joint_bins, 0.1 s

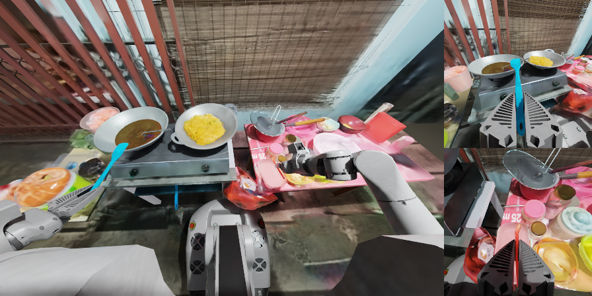R joints -77 -36 17 -135 81 -77 -40, 387 -289 0, 47 9 -88, 12 -99 -3, 7. L joints 136 18 -59 -121 -47 -4 -47, 223 488 171, 83 -25 -50, -29 -96 0, 21. Base. Head 0 54. Camera 55 23 619, 60 -1 -80, -3 -100 -1

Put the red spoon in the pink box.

126 125 125 129 120 133 138 7 128 128 128 128 128 128 128 33 128 128 128 128 128
